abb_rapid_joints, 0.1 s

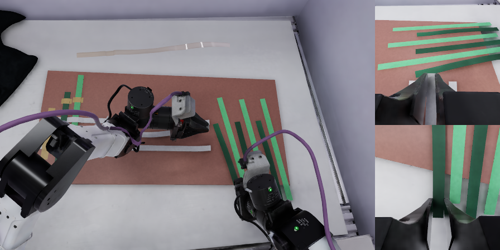R joints 28 41 16 -31 9 13, 163 -238 26, 56 12 -82, 21 -98 1, 15. L joints -40 133 72 53 52 3, 342 -143 78, -2 -100 -8, -100 2 2, 14. Camera 18 -1 847, 39 -12 -91, -4 -99 11
T_ROB_R: MoveAbsJ [28.2,41.3,15.8,-30.7,9.2,13.3], vmax, fine, tool0;
T_ROB_R: g_MoveTo 14.9;
T_ROB_L: MoveAbsJ [-40.0,132.7,72.3,53.5,51.7,3.4], vmax, fine, tool0;
T_ROB_L: g_MoveTo 13.7;

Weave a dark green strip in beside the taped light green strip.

T_ROB_R: MoveAbsJ [27.3,39.0,19.6,-35.4,8.5,12.4], vmax, fine, tool0;
T_ROB_R: g_MoveTo 8.2;
T_ROB_L: MoveAbsJ [-40.0,132.7,72.3,53.4,51.7,3.4], vmax, fine, tool0;
T_ROB_L: g_MoveTo 6.4;
